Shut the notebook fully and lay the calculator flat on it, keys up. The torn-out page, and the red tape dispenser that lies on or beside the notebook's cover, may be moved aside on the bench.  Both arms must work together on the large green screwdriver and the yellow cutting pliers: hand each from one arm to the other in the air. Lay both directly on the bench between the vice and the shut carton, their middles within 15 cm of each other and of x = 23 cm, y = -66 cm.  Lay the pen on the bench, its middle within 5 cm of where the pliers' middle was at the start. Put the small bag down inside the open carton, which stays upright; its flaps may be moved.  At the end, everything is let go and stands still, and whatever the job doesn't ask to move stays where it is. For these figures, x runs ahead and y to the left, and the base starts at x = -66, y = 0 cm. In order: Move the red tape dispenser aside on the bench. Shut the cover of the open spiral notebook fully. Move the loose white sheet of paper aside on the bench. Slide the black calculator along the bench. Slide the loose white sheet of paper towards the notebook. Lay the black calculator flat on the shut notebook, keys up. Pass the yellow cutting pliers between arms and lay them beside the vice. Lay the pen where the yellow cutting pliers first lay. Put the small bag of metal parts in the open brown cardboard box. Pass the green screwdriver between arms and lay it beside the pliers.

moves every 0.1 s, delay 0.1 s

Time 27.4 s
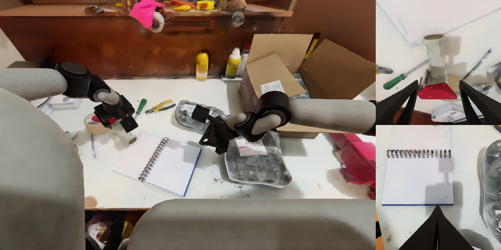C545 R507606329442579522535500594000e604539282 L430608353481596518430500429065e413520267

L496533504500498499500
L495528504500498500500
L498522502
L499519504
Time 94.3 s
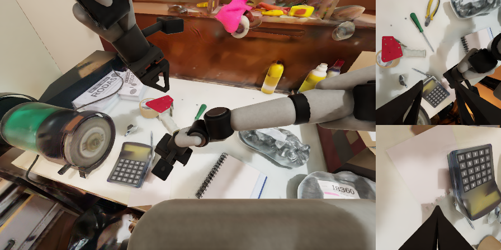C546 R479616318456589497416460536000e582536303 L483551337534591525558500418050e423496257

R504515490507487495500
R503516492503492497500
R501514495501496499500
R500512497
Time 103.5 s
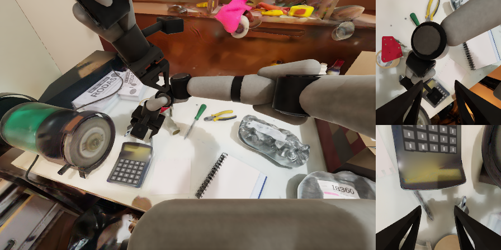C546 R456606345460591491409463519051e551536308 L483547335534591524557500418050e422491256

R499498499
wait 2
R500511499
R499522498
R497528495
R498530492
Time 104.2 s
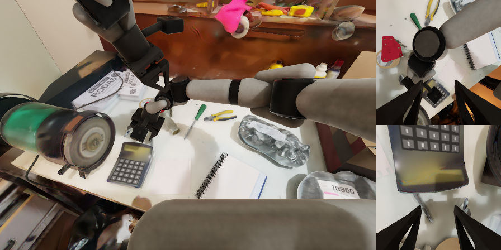C546 R456610344461591491409463519051e550537308 L483547335534591524557500418050e422491256

R496517488
R496507485
R495500485
R495499483
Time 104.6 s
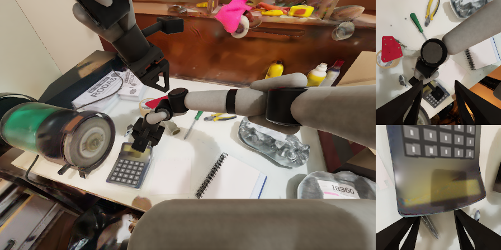C546 R455617340461592491409463519051e550541308 L483547335534591524557500418050e422491256

R497499483
R498500484
R497500484
R497500483
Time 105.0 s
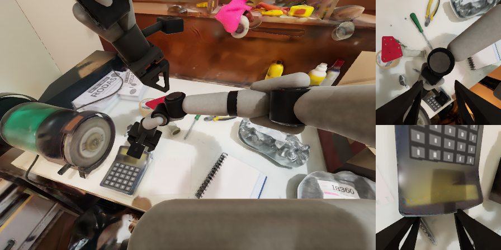C546 R453616334461592491409463519051e551541308 L483547335534591524557500418050e422491256

R497500482
R497500483
R497500483
R497500482
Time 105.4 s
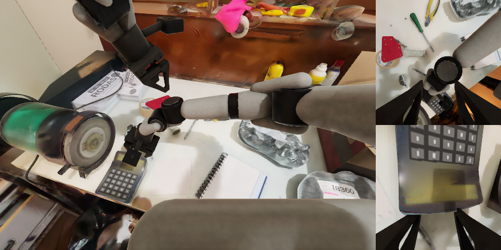C546 R452616328461592491409463519051e552541308 L483547335534591524557500418050e422491256

R498500482
R498500482
R499500489
R500500495
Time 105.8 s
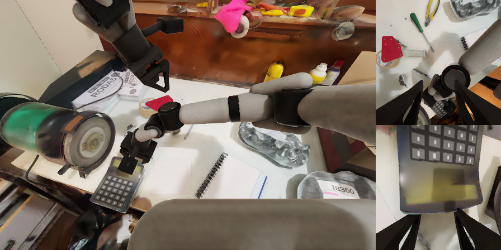C546 R450616322461592491409463519051e553540307 L483547335534591524557500418050e422491256

R502491504
R503482510
R502467511
R501475505e508496501 Le500499499
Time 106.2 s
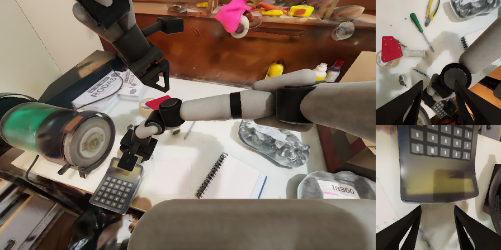C546 R451612325460591491409463520051e554539308 L483547335534591524557500418050e422491256

R500489499e507509500 Le500499499
R502503497e506516499 Le500500500
R504505498e506515499 Le499500499
Re505513499 Le500499500
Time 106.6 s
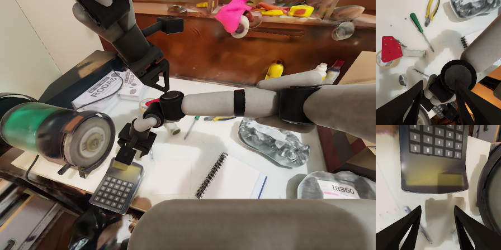C546 R451608325461592491409463519051e556541308 L483547335534591524557501418050e422491256

Re504513498 Le500499499
Re504516498 Le500499500
Re504517497 Le500500500
Re503517497 Le500500500
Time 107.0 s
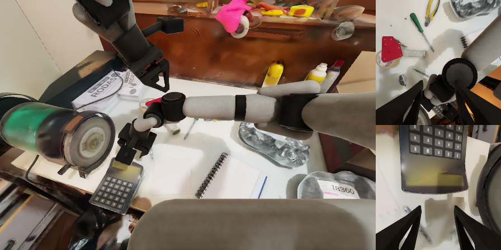C546 R451608325460591491409462519051e557545307 L483547335534591524557501418050e422491256

R501482502
R500482502
R499487503
hold
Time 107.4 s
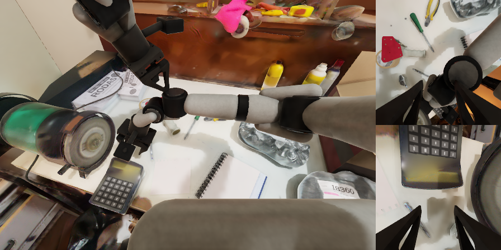C546 R451603326460591491409462519051e559546307 L483546335534591525557501418050e422491256

hold
hold
Re501509498 Le500499500
Re501514497 Le500499499
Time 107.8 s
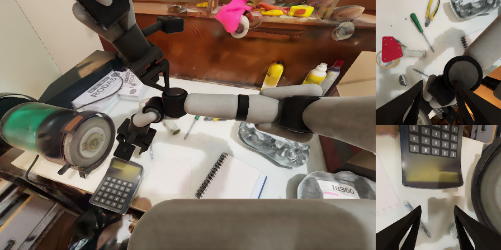C546 R451603325460591491409463519051e559547307 L483546335534591525557501418050e422491256

Re501516497 Le500499500
Re501515496 Le500500500
Re500516496 Le500500500
Re500517495 Le500499499
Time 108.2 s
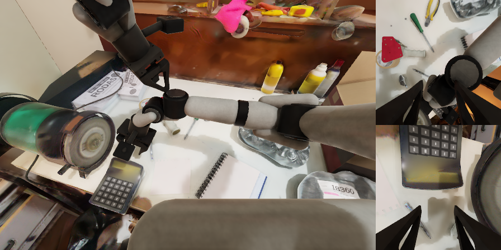C546 R451603325460591491409463520051e560551306 L483547335534591524557500418050e422491256

R507482484
R514466469
R510474478e515502497 Le500499500
R505492494e503512496 Le499500500
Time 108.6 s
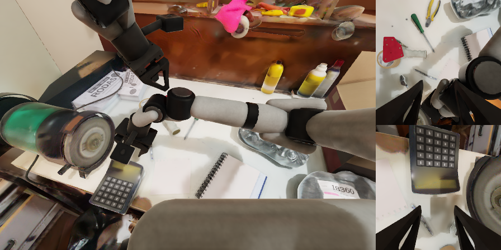C546 R453595318459591491410462518051e564554305 L483546335534591525557501418050e422491256

R504503504e499520494 Le499500500
R503501504e499520493 Le500500500
R500498503e497519493 Le500499499
R500498500e496519493 Le500499499
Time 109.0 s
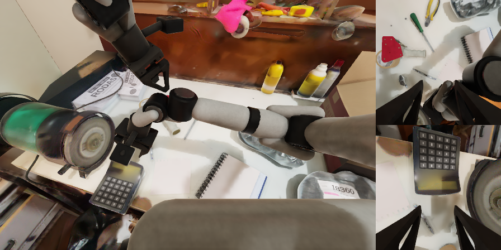C546 R455596318461592491409463520051e564558303 L483546335534591524557500418050e422491256

R500497501e496519493 Le500499499
Re495519492 Le500499499
Re494520492 Le500499499
Re494519491 Le500499500
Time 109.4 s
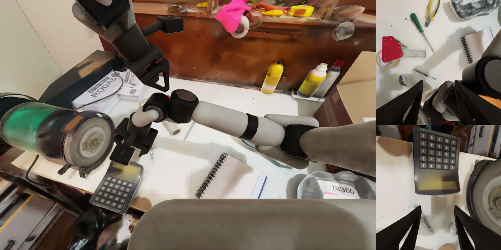C546 R455595318461591491409463519051e563564301 L483546335534591525557501418050e422491256

Re493519491 Le500500500
Re493519490 Le500500500
hold
hold
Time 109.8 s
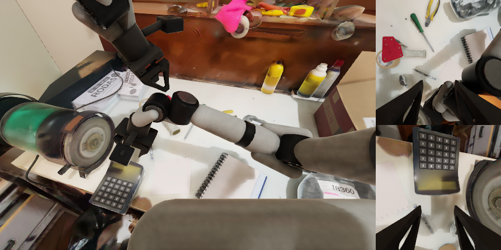C546 R455595317460591490409463519051e562569299 L483546335534591525557501418050e422491256

hold
hold
hold
hold
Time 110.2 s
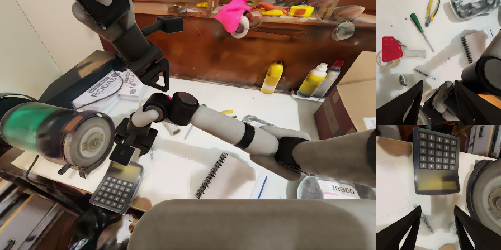C546 R455595317461591491409463519051e561570298 L483546335534591525557501418050e422491256

hold
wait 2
B496500502
B491500503
B486499504
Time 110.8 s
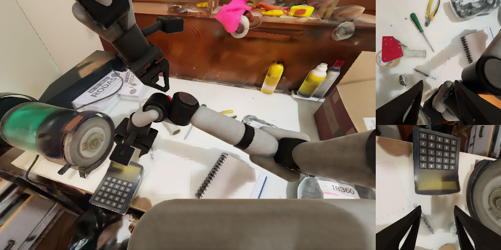C546 R455595317461591491409463519051e561571297 L482546335534591525557500418050e422491255

B482499504
B481498504
B480498504
B481498505
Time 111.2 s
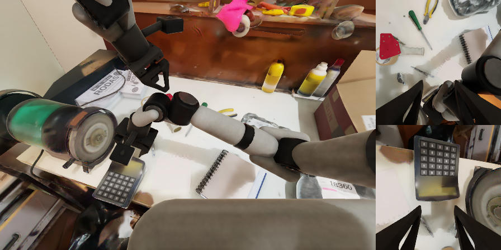C546 R456600320461591491409463519051e562576300 L483552337534591525557500418050e423496258

B481498505
B481499505
B481499504
B480499504
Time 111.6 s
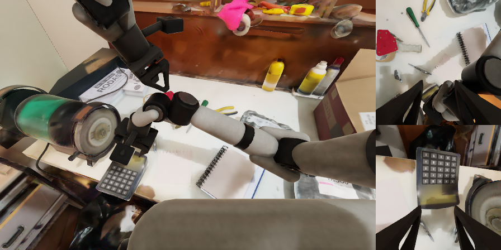C546 R459602319461591490409463519051e565577300 L486553336534591525558500418050e427498256

B480498504
B480498504
B480498505
B481498505
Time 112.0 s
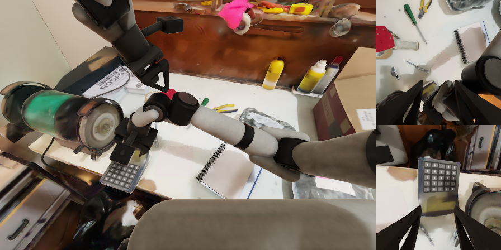C546 R456600320461591491409463519051e562576300 L484551337534591524557500418050e423496258

B481498505
B481498504
B481498504
B480498504
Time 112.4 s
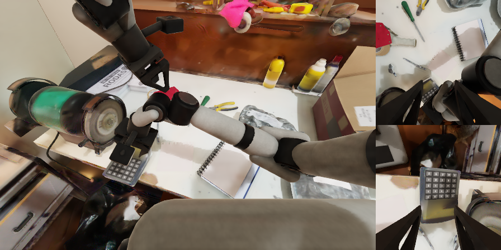C545 R456601318461591491409463519051e562577298 L484553335534591525557500418050e424497256

B480498504
B480499505
B480499505
B481499505
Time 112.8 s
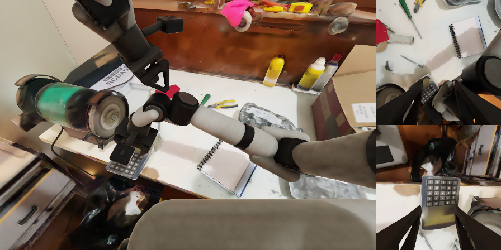C547 R455603315461591491409463519051e562579296 L483554332534591525558500418050e423499253

B481498504
B481498504
B481498504
B481498504
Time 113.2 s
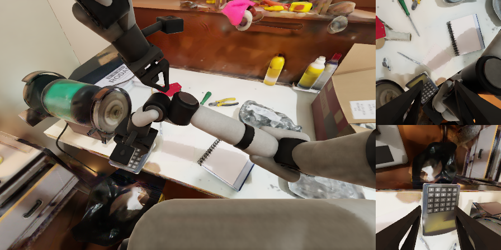C546 R457600318461591490409463518051e563576300 L484552335534591525559500419050e425496255

B480498505
B480498505
B480498504
B480499504
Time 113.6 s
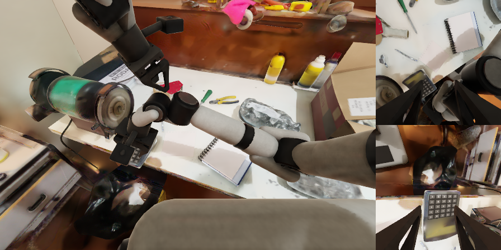C545 R459602318461591491409463520051e565577298 L487553335534591524557500418050e426498256

B481499504
B481499505
B481498505
B481498504
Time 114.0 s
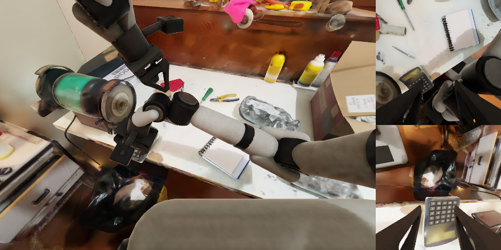C546 R456600317461591490409463518051e563576299 L484552335534591525558500419050e425496255

B481498504
B480498504
B480498505
B480498505
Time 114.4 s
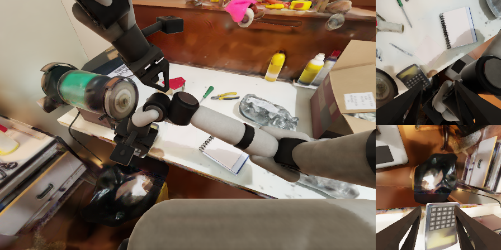C546 R458597318461591490409463518051e564572300 L485548336534591525558500419050e426493256

B480498504
B481499504
B481499504
B481499505
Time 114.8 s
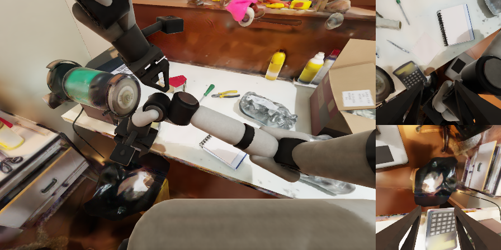C545 R453600322461591490409463518051e559576304 L480551340534591525558500419050e421496260

B481498505
B481498505
B480498504
B480498504
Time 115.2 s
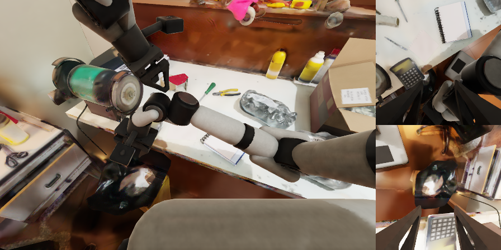C546 R455604317461591490409463518051e561580299 L482555335534591525558500419050e423500255

B480498504
B480499504
B481499505
B481499505
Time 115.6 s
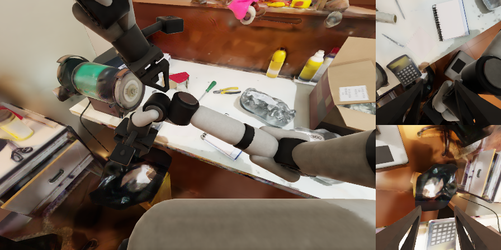C546 R457600323461591490409463519051e563576304 L484551340534591525558500418050e425496261

B481498505
B481498504
B480498504
B480498504
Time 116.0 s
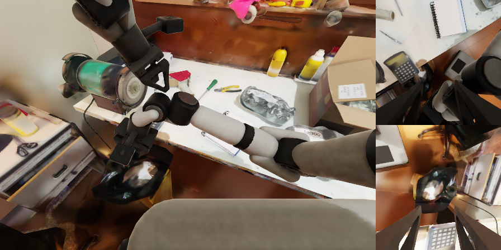C546 R454601313460591491409463520051e560576293 L482552330535591524557500418050e421497251

B480499504
B480499504
B481499505
B481498505
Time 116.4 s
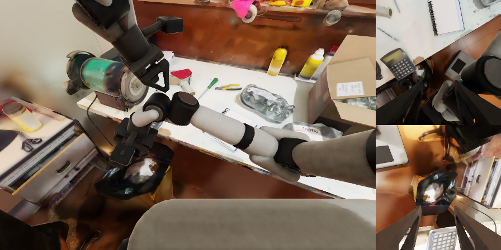C545 R456601318461591491409463519051e563577298 L484552335534591525557500418050e424497256

B486498503
B491499502
B495499501
hold
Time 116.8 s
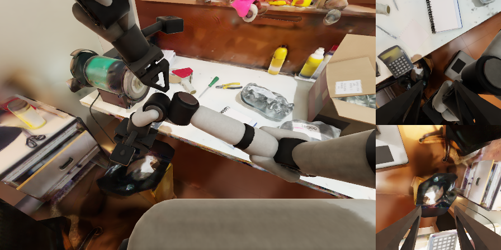C545 R458600319461591490409463518051e564576300 L485552336534591525558500419050e426496256

hold
hold
L492497508506503504500
L485494516512506508500
R514499503498506499500e519484505 L483492518513506509500
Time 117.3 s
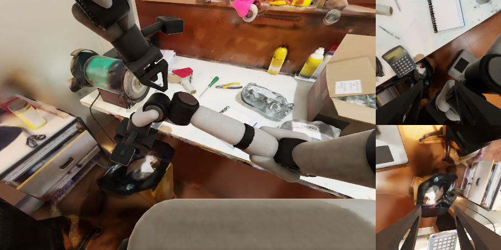C545 R458600319461591490409463518051e565575300 L483551338531591529556507417050e426496256

R529499506497512499500e534480503 L485492516512505508500
R532500508498512499500 L489493511509505506500
R532502507496513499500 L488495511509505506500
R534501506495515499500e533486495 L486494513511505507500
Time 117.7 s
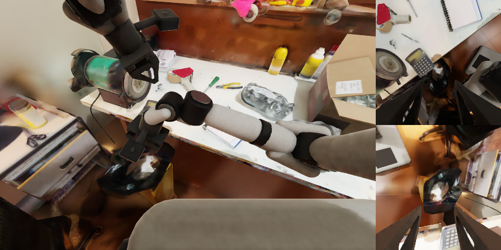C545 R467600320461592493412464531051e574571300 L478548344524588542547527416050e425497253

R530500506496513499500e530480497 L488497510508504506500
R532500509497513499500 L487498510508504506500
R533498506496514500500 L487497513510505507500
R530499506496512500500e526484492 L487498510508504506500
